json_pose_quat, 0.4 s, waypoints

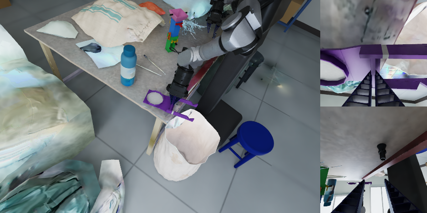R 251 -169 111, -37 58 -73, -85 -53 1, 43. L 12 576 56, -10 24 -97, -91 -42 0, 8. Camera -246 1158 868, 29 -51 -81, -72 -67 17
{"right": {"position": [0.251, -0.169, 0.111], "rotation": [0.175, -0.811, 0.453, 0.326], "gripper": 0.043}, "left": {"position": [0.012, 0.576, 0.056], "rotation": [0.072, -0.835, 0.535, 0.109], "gripper": 0.008}}

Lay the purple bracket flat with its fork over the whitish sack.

{"right": {"position": [0.239, -0.189, 0.089], "rotation": [0.164, -0.823, 0.427, 0.337], "gripper": 0.042}, "left": {"position": [0.002, 0.577, 0.054], "rotation": [0.078, -0.808, 0.575, 0.106], "gripper": 0.000}}
